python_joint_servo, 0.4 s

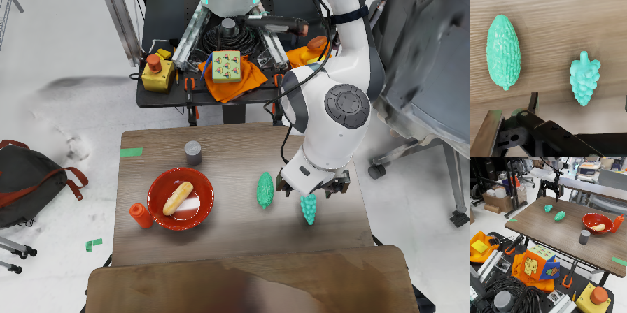R joints 11 41 5 -98 -7 140 22, 656 178 87, 3 0 -100, 5 100 1, 88. Camera 949 9 862, -45 0 -89, 1 100 0
arm.servo_j([0.187, 0.715, 0.083, -1.705, -0.117, 2.446, 0.390])
arm.gripper.move(0.088)

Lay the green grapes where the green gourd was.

arm.servo_j([0.203, 0.790, 0.086, -1.612, -0.110, 2.399, 0.399])
